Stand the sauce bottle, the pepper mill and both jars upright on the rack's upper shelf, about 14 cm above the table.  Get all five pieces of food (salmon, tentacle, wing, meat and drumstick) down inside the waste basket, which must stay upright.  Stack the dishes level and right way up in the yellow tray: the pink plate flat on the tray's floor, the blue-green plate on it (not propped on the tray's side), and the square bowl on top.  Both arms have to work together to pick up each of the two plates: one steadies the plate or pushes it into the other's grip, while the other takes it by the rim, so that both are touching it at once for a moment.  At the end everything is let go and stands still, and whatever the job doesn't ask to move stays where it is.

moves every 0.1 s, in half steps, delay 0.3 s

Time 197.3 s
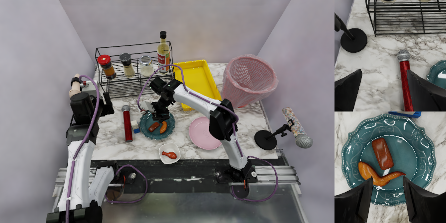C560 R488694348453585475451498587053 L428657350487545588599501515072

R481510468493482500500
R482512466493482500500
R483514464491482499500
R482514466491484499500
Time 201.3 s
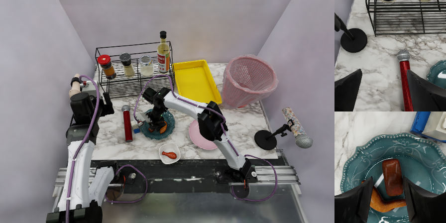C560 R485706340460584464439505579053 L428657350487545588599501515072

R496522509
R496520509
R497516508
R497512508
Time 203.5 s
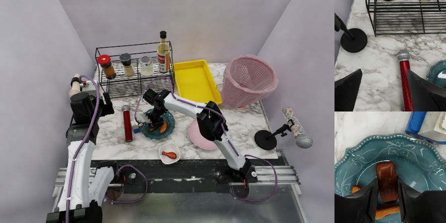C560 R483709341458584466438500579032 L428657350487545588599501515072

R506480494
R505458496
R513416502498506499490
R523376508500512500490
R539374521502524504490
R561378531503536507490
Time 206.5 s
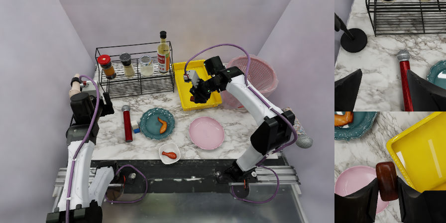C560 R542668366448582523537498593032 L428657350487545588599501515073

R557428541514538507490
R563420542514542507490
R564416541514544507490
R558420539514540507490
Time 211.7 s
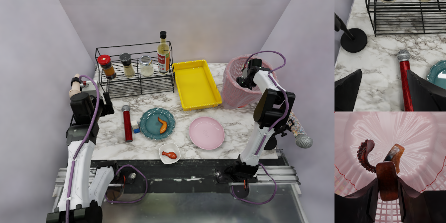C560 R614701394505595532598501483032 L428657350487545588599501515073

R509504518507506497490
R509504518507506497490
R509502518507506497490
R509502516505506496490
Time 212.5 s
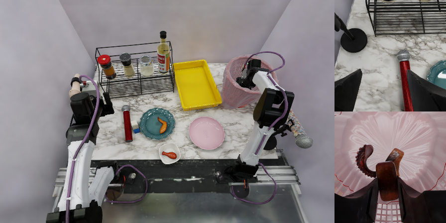C560 R615703395506594534598500481032 L428657350487545588599501515073

R501494503
R501494503
R499494504
R501494503
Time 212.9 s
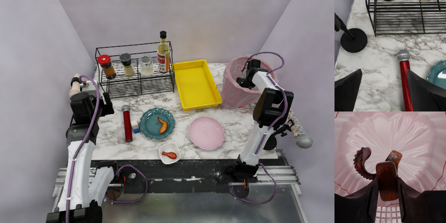C560 R615703396507594534598500480032 L428657350487545588599501515073

R501494503
R501494503
R499494502
R501494503
R499494502
R499494502
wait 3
R498498499499498502514
R498498499499500502512
R498500499499500502511
R498502496
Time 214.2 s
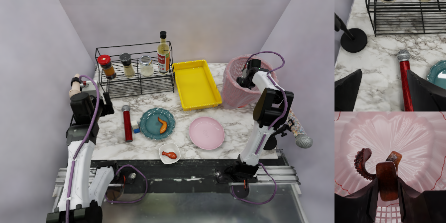C560 R615703396507594534598500480032 L428657350487545588599501515073

R497506493
R497506493
R499506494
R499484497503500499500
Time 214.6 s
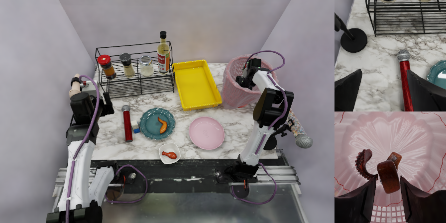C560 R616702397507594535598500480043 L428657350487545588599501515073

R500464500507500497500
R502420504514500497500
R503378507522500496500
R503334514533500493500
R504350515532500492500
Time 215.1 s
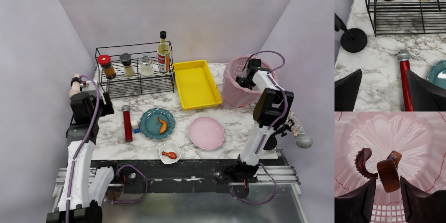C560 R615702396507594533598500480043 L428657350487545588599501515073

R504344512533500493500
R503354507528500495500
R502350504528500495500
R501336503531500494500
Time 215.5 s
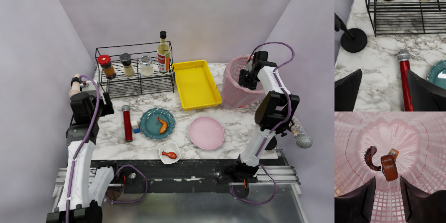C560 R616682399510588546598500480043 L428657350487545588599501515073

R500322500533500493500
R470332484529496493500
R441352470522492496500
R416406453509488497500
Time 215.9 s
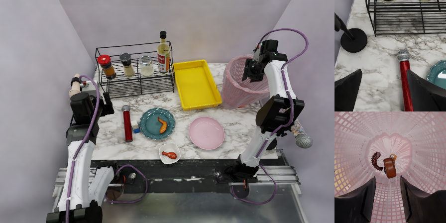C560 R617664401512582556598500480043 L428657350487545588599501515073

R398446448501486498500
R398472448497486498500
R433488460494494498500
R440502460494496498500
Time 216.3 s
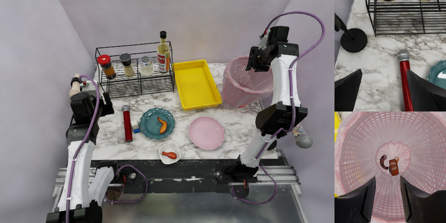C560 R608646398509577564599500485043 L428657350487545588599501515073

R439510462494498498500
R424512456494494498500
R434500465498494499500
R439500466499494497500
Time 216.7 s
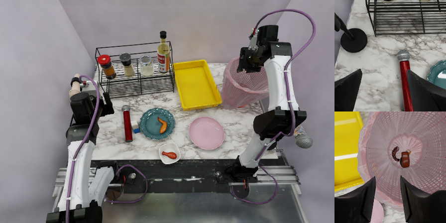C560 R597647393506579560600499491043 L428657350487545588599501515073

R442508464499498497500
R431522459497496498500
R441516470
R440516474501496498500
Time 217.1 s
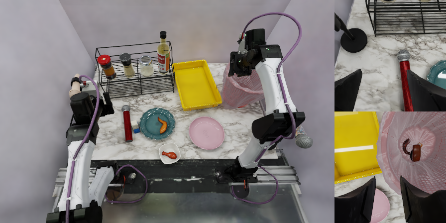C560 R586649388504582558600498496043 L428657350487545588599501515073

R445518478504498498500
R437528472504496498500
R444516479506496499500
R443516484507498500500
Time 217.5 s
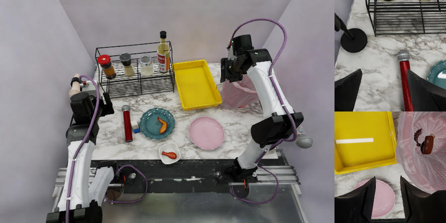C560 R576654383502585553600497501043 L428657350487545588599501515073

R444516487507500500500
R432528479504496501500
R445520482504496501500
R445522482506498502500
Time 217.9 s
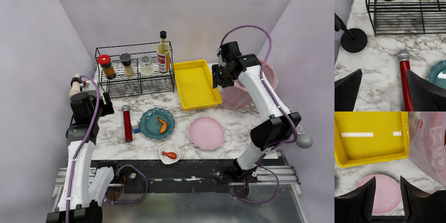C560 R567659378500586551600497505043 L428657350487545588599501515073

R443522484506498502500
R431532478504496501500
R442522483506496502500
R443526484504498501500
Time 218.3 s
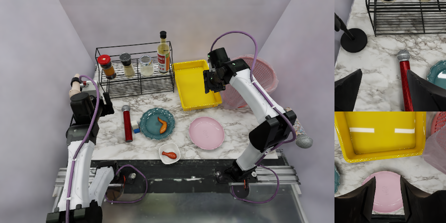C560 R558664374498588548599497510043 L428657350487545588599501515073

R443532484503500499500
R432542479501498498500
R442538483
R442550483498496499500
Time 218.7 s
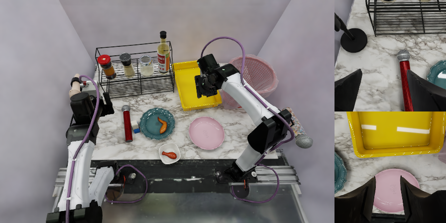C560 R549667370496588547599497514043 L428657350487545588599501515073

R443556484497498498500
R432562479497496498500
R442552483
R440552482498496499500
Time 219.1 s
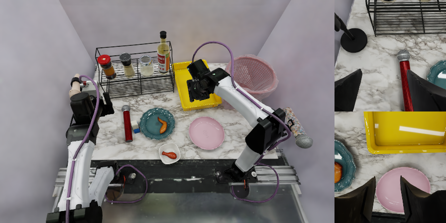C560 R539671366493589545598498518043 L428657350487545588599501515073

R442552483498498499500
R431558478497496498500
R443552481
R441552480498496496500
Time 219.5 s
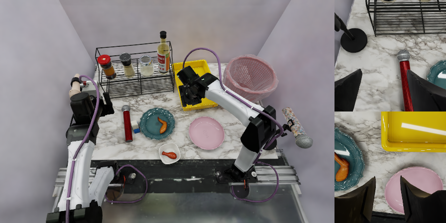C560 R530677363491590542597499523043 L428657350487545588599501515073

R437544482500496500500
R425544479500494500500
R435536485
R434532487502496501500
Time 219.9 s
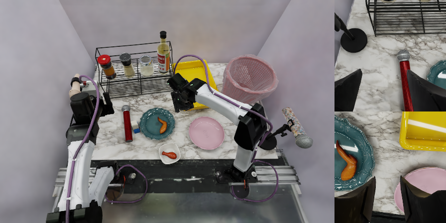C560 R522685358492592538596498527043 L428657350487545588599501515073

R438526492502498504500
R437522494504498505500
R437526489502496504500
R453520490
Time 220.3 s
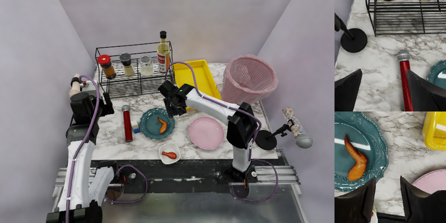C560 R513691354492594534595497531043 L428657350487545588599501515073

R458516494
R465512495504500505500
R463510497504500505500
R465512495
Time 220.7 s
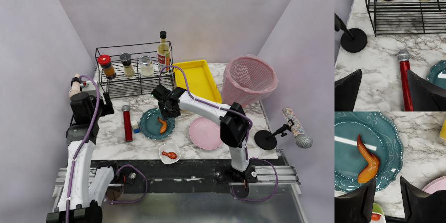C560 R507695352491594533594497533043 L428657350487545588599501515073

R466512497502498504500
R469512496
R469510496
R471508497
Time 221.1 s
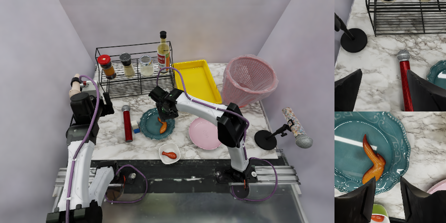C560 R504696351490594532594498534043 L428657350487545588599501515073

R472506498
R478504500
R482504502
R483502501
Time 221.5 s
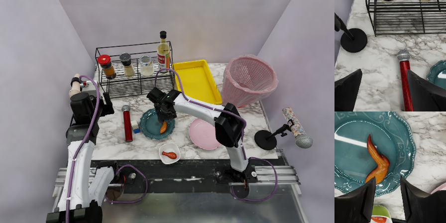C560 R502697350490594532594498534043 L428657350487545588599501515073

R482502502
R484502502
R489502502
R496502502
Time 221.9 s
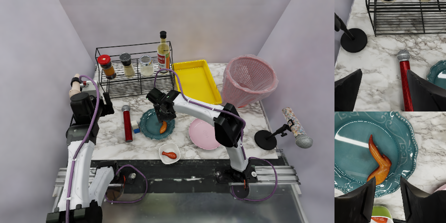C560 R501697350490594532594499534043 L428657350487545588599501515073

hold
hold
R504500501
R504500501
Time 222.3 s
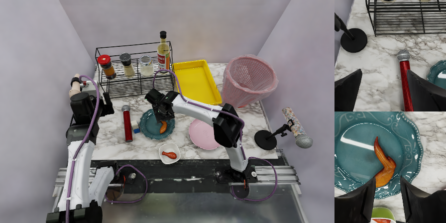C560 R499697350488594533594500534043 L428657350487545588599501515073

R504500501
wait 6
R504498498498506499500
R503498495498514499500
R504492493498528499500
R507490490498540499500
R506496487497546498500
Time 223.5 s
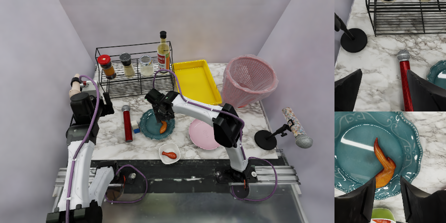C560 R500697350489593534595500532043 L428657350487545588599501515073

R510506485498548496500
R512530486496536495500
R512544489496524495500
R511550491498512496500
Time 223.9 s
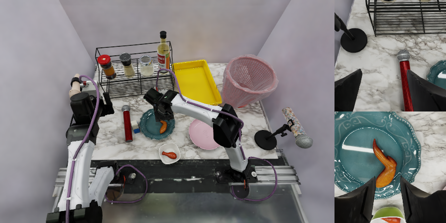C560 R499696350494593536599501514043 L428657350487545588599501515073

R513546492499506494500
R509546494
R505540496
R503538495
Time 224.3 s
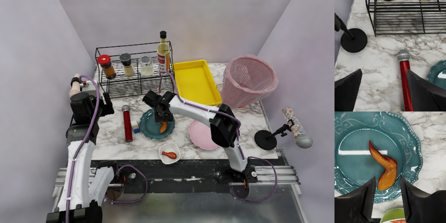C560 R500700349499594535600500505043 L428657350487545588599501515073

R506540494
R506540494
R506538494
R507538493
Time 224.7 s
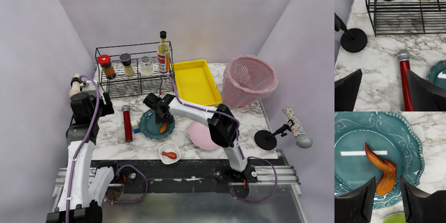C560 R500703349499593536600500504043 L428657350487545588599501515073

R507532493
R507526493
R507522493
R508518491
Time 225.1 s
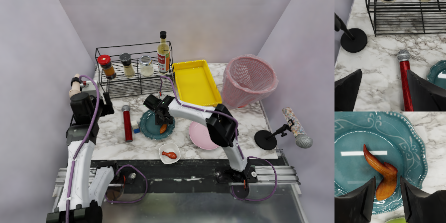C560 R500706349498593536600500504043 L428657350487545588599501515073

R508516491
R506510494
R504504498
hold
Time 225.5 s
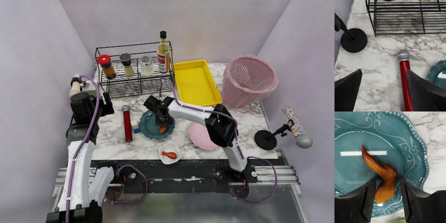C560 R500708349499593536600499504043 L428657350487545588599501515073

hold
hold
R503500499498500499460
R503500499498500499460
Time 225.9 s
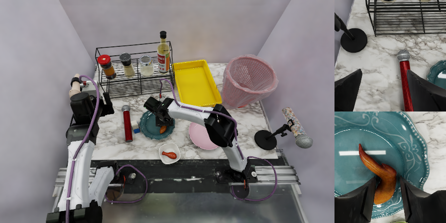C560 R501709348500593536600499504043 L428657350487545588599501515073

R503500499498500499469
R503500499498500499472
R503500499498500499472
R503500499498500499472
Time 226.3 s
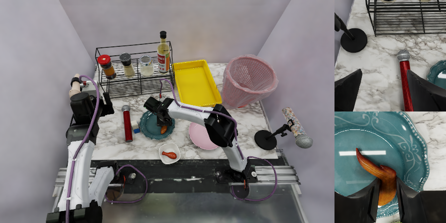C560 R501709348500593536600499504029 L428657350487545588599501515073

R503478499
R503456499
R513414506
R519376515503500502490
R552364530509500504490
R587362539512500503490
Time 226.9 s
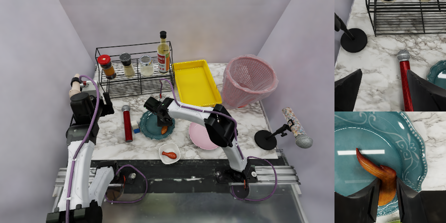C560 R502707347502594534600496505029 L428657350487545588599501515073

R582384536512500503490
R583402534512500501490
R576426527511496498490
R579442522509494494490
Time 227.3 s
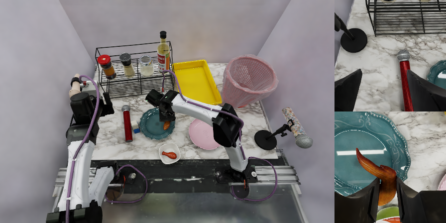C560 R509692352502593536600497502029 L428657350487545588599501515073

R565448517508494496490
R570434525513496499490
R572428529514496500490
R583426531514496500490
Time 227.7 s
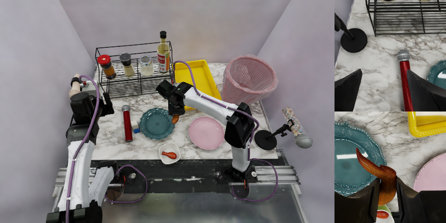C560 R519687355504592538600494502029 L428657350487545588599501515073

R566432527514496500490
R569434527514496500490
R571436523513494499490
R580436525512494496490
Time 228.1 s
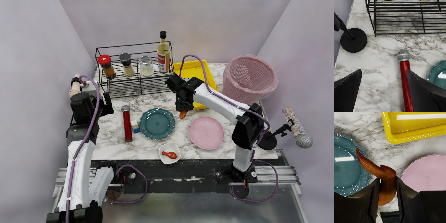C560 R529680360505591542600494501029 L428657350487545588599501515073

R563440521511494498490
R567438523513496499490
R568436521513494499490
R576430527514494500490
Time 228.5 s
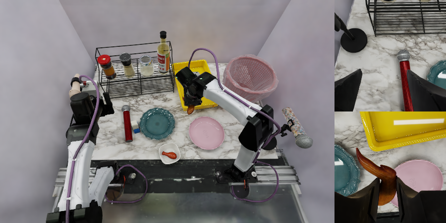C560 R539674364507589545600492501029 L428657350487545588599501515073

R560434521513494502490
R564430523513496502490
R561430524513492502490
R566422527515492503490
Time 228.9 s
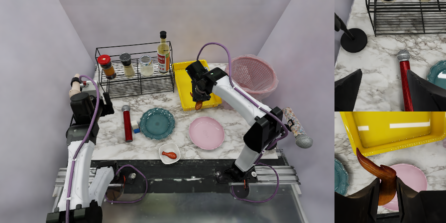C560 R550669368510588547599489500029 L428657350487545588599501515073

R551422525517492504490
R554414527520492506490
R553412526520490506490
R562410530520490506490
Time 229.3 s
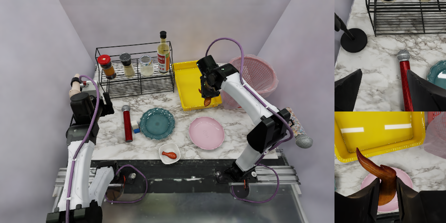C560 R561666372513587547599486498029 L428657350487545588599501515073

R550418526518492505490
R553418526518492505490
R551418525518490505490
R559414527519490503490
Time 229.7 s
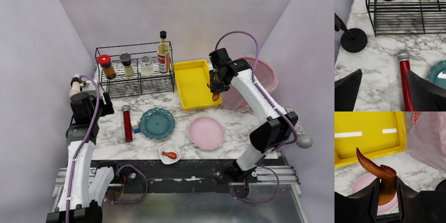C560 R571660376514585550599486497029 L428657350487545588599501515073

R548426525518490505490
R554432527518492502490
R553438528516490501490
R563434535518490502490
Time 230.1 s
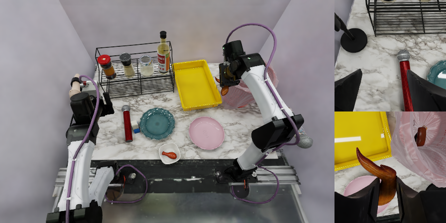C560 R580652379514583554599485496029 L428657350487545588599501515073

R550442533516490501490
R556454535514490500490
R555462537514488500490
R563460542516488501490
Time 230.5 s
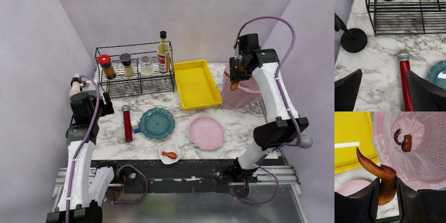C560 R591646383515580557599485495029 L428657350487545588599501515073

R552460537516490501490
R556458542520490499490
R556460545520488499490
R565460553523488498490
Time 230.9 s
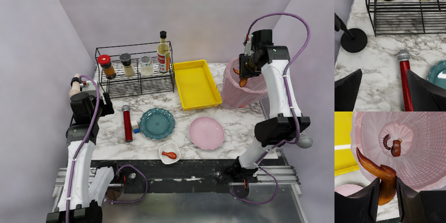C560 R602645386517580558598483494029 L428657350487545588599501515073

R555458551524488500490
R559472552524490497490
R555480554522486496490
R558486561523486494490
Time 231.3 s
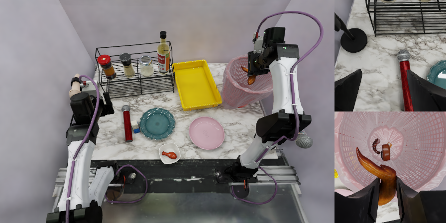C560 R612645389518579558598482494029 L428657350487545588599501515073

R548516558516484494490
R538538552512486493490
R518542541509486494490
R508554539506484494490
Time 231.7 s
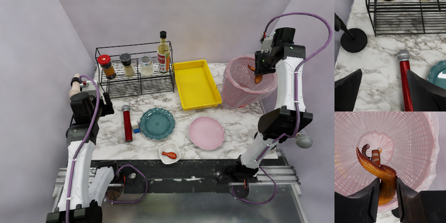C560 R621648393518578560598481495029 L428657350487545588599501515073

R502554540507486493490
R502546540507486493490
R503552538506488492490
R502554540506488492490
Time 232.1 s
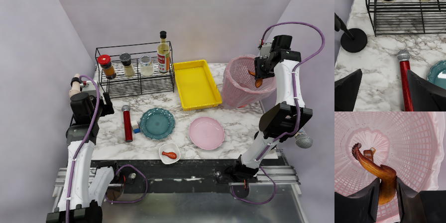C560 R624660394518581555598479499029 L428657350487545588599501515073

R500550539506488492490
R500558536503488492490
R500562539502488489490
R502554537504490491490
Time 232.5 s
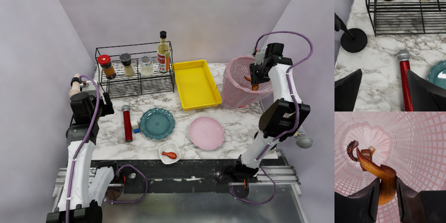C560 R625672394518584551597477503029 L428657350487545588599501515073

R503556536502490489490
R503552536504490491490
R502544533504490491490
R500536532506490492490
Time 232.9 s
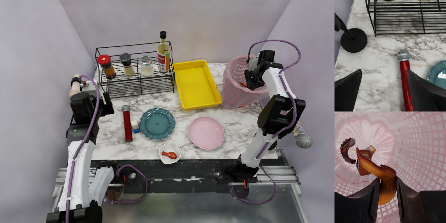C560 R625684395518587546597475508029 L428657350487545588599501515073

R500526532506492494490
R499520531506492494490
R500514529508492496490
R498512528508492496490
